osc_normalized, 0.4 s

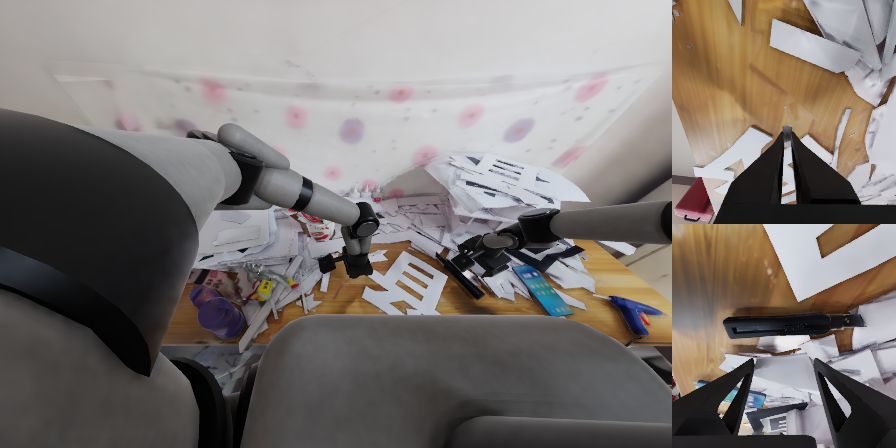R 392 -391 61, 4 -12 -99, 92 38 -1, 73. L 367 -4 47, -1 0 -100, 98 21 -1, 8. Base. Camera 62 58 588, 70 0 -71, 0 -100 1

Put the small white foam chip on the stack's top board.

[-0.007, -0.013, 0.016, -0.004, 0.008, -0.009, -0.37, 0.000, 0.000, 0.000, 0.000, 0.000, 0.000, 0.97, 0.000, 0.000, 0.000]
